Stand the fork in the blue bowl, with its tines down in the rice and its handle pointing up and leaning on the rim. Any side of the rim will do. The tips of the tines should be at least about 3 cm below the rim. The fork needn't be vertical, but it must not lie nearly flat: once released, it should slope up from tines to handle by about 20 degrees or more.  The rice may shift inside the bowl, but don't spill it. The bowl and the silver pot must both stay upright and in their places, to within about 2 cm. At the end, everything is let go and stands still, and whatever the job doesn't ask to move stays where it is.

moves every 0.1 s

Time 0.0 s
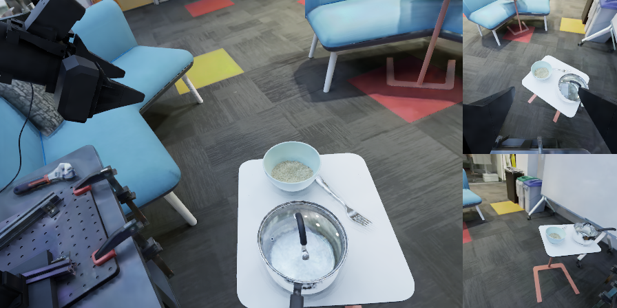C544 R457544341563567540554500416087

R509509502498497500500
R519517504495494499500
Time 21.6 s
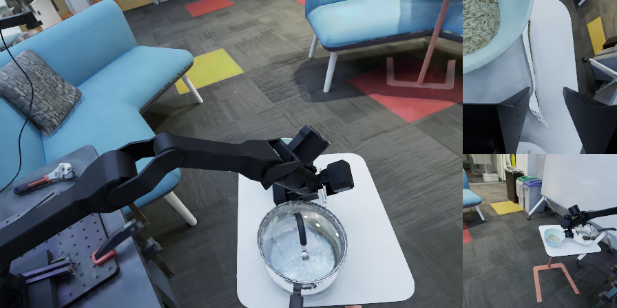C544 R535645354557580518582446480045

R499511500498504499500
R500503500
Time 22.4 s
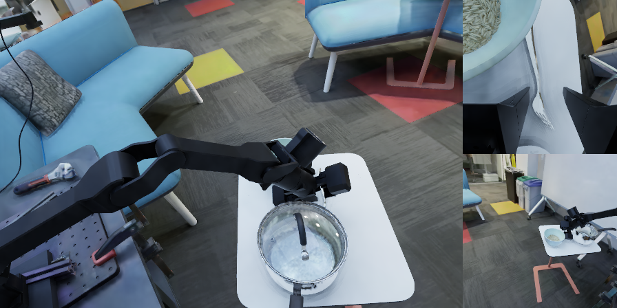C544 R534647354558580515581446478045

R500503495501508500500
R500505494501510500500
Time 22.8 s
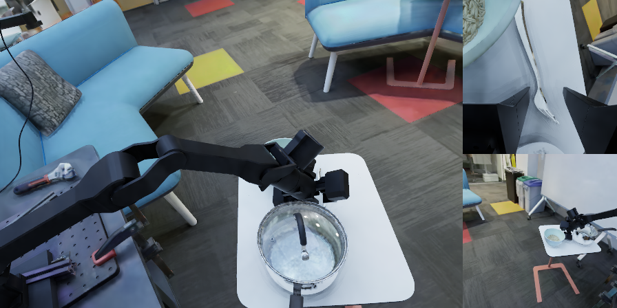C544 R534649352560580509577446467042

R500509499501505500492
R500508500500503500492
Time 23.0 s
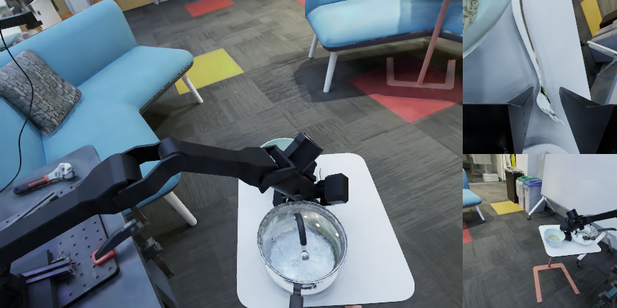C544 R534651351560580507576446465034

R500507500
R499507500500501500492
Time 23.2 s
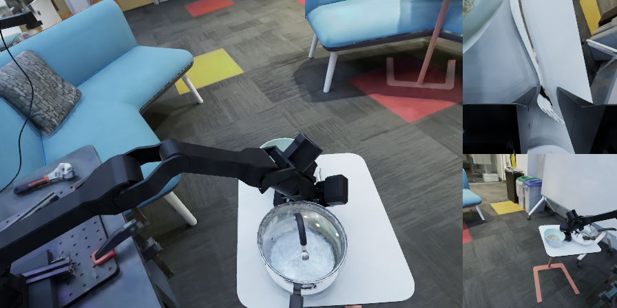C544 R535651351561579506575445464028

R500505502
R499506502500500501491
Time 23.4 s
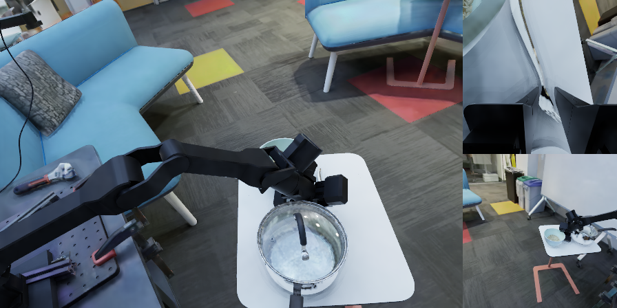C544 R535652351561579506575445464022

R499505500
R498507500500500501491
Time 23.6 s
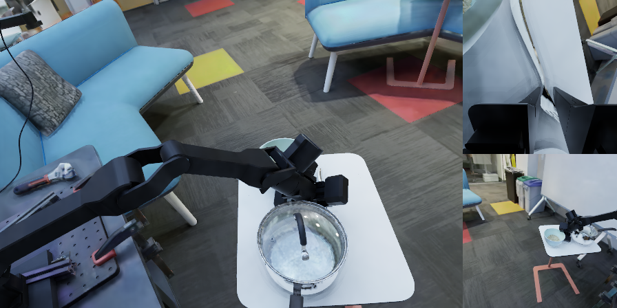C544 R535652352561579506575445464017

R499505500
R499504500500500501492
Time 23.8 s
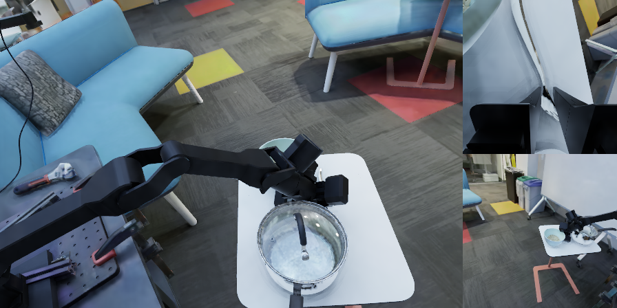C544 R535652352561579506575445463015

R498504500500500501494
R498504499500500501495
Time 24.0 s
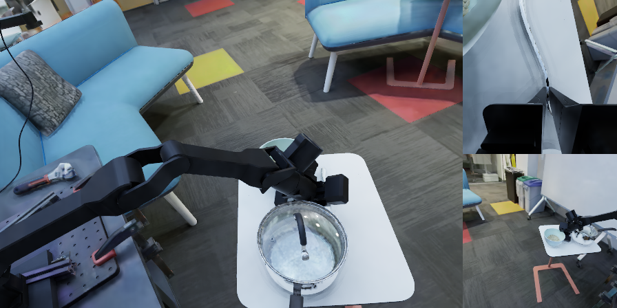C544 R535652352561579506575445463005

R497506499500499501506
R499502499
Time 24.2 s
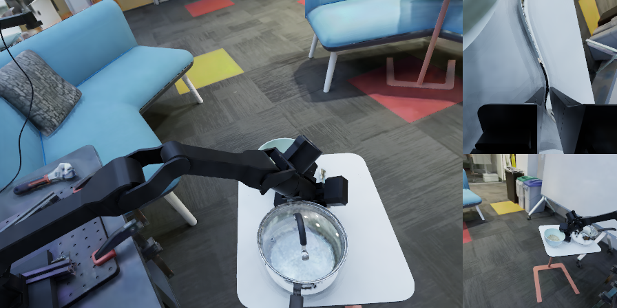C544 R535653352561579506575445463008

hold
hold
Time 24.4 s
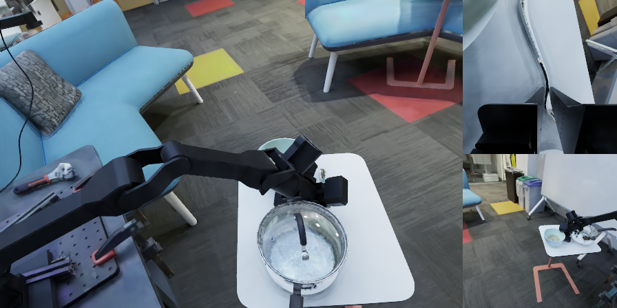C544 R535653352561579507575445463007

R499502501500500501493
R499502500500500501493
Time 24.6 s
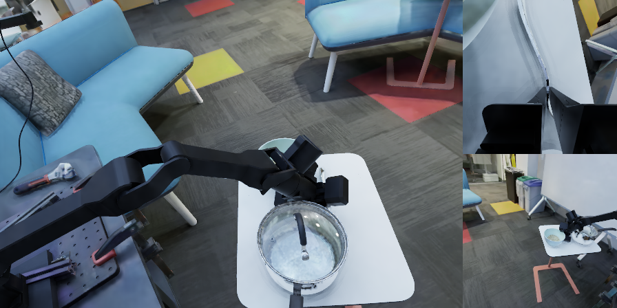C544 R535652352561579507575445463003

hold
R499502499
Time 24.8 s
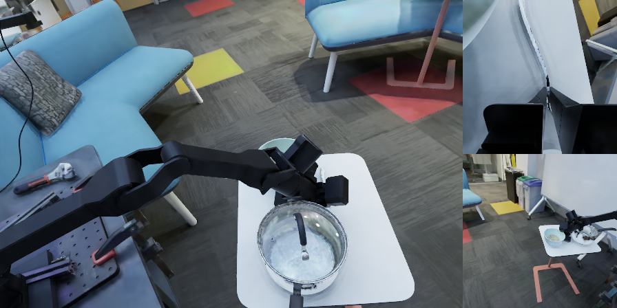C544 R535652352561579507575445463002

R499502499
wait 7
R500498500498500500498
R501496499498499499498
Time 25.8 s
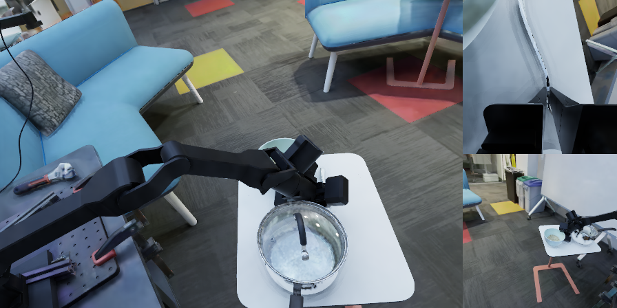C544 R535652351561579506575445464002

R502493498497499498498
R502491499497498498498
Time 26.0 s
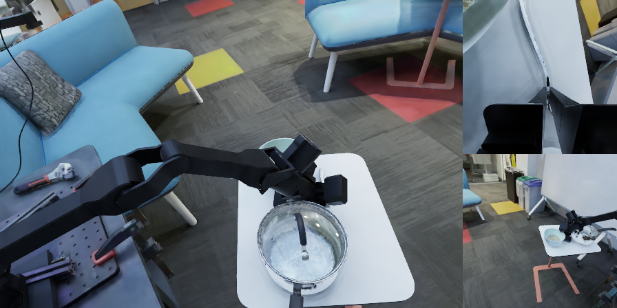C544 R534652351561579505576444466002

R503488499497498498498
R505486498497498498498
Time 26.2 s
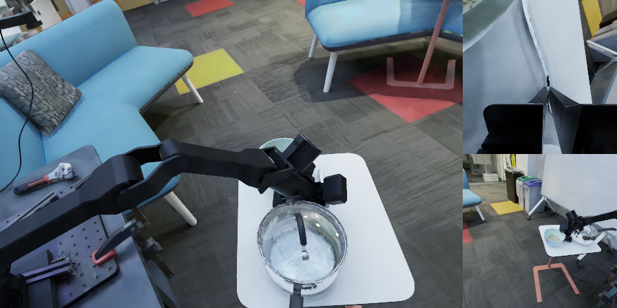C544 R534652351560580505577444469002

R506483498497499497498
R507481499498499497498
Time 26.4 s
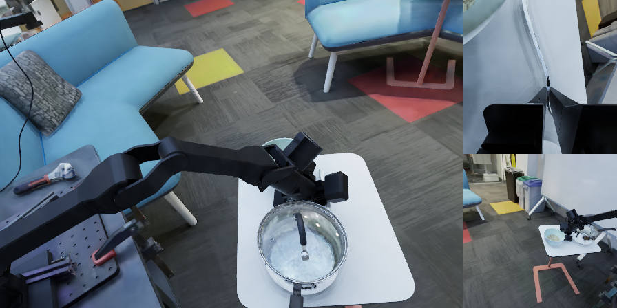C544 R535650350561579503576442471002

R505485500
R505490500
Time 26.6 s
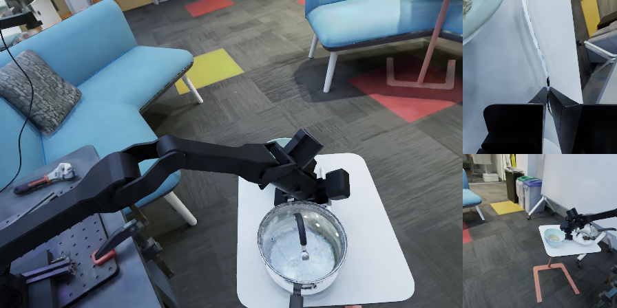C544 R535648350561579503576442472002

R503493501
R504492501
